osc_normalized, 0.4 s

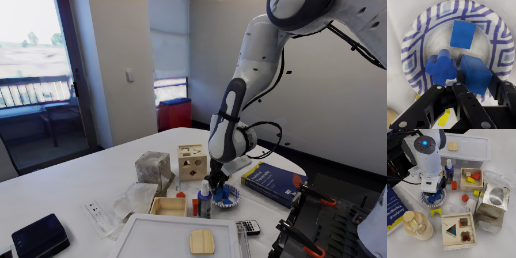R 504 -50 58, 0 1 -100, 21 98 1, 35. Camera 153 514 590, 61 -71 -36, -76 -65 -1

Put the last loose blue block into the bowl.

[0.006, -0.001, -0.004, 0.000, 0.000, 0.000, -0.04]
